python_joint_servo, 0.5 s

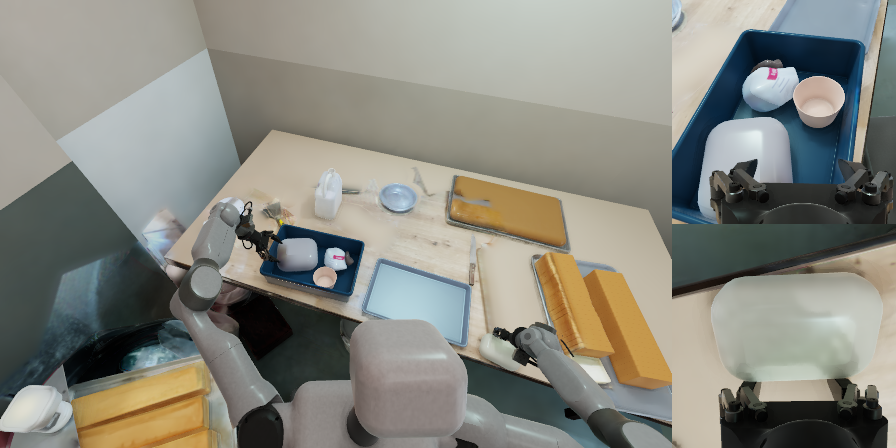R joints -10 -23 -53 105 -56 30 -26, 319 -633 21, 35 -21 -91, 53 85 1, 74. L joints 129 56 -67 -44 -75 -14 79, 624 270 197, 3 -60 -80, -100 2 -5, 89. Camera -73 71 1213, 64 -3 -77, -2 -100 2
right.servo_j([-0.168, -0.401, -0.927, 1.832, -0.972, 0.518, -0.452])
right.gripper.move(0.074)
left.servo_j([2.247, 0.975, -1.163, -0.773, -1.307, -0.244, 1.378])
left.gripper.move(0.089)

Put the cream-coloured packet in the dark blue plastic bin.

right.servo_j([-0.171, -0.463, -0.968, 1.914, -0.871, 0.431, -0.545])
right.gripper.move(0.075)
